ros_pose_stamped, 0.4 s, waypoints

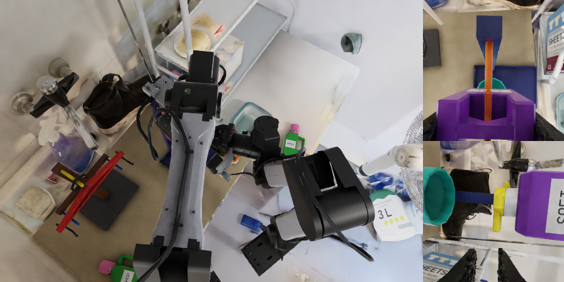R 337 -128 296, 80 58 -18, 15 10 98, 19. L 369 -72 397, 49 14 -86, 27 -96 -1, 56. Camera 71 30 987, 32 -23 -92, -58 -81 0
right_pose: {position: {x: 0.3366, y: -0.1276, z: 0.2957}, orientation: {x: 0.350, y: 0.683, z: 0.571, w: 0.291}}
right_gripper: {position: 0.0194}
left_pose: {position: {x: 0.3685, y: -0.0716, z: 0.3975}, orientation: {x: -0.956, y: -0.130, z: -0.261, w: 0.039}}
left_gripper: {position: 0.0559}

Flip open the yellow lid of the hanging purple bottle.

right_gripper: {position: 0.0187}
left_pose: {position: {x: 0.3676, y: -0.0716, z: 0.3912}, orientation: {x: -0.956, y: -0.127, z: -0.262, w: 0.039}}
left_gripper: {position: 0.0155}
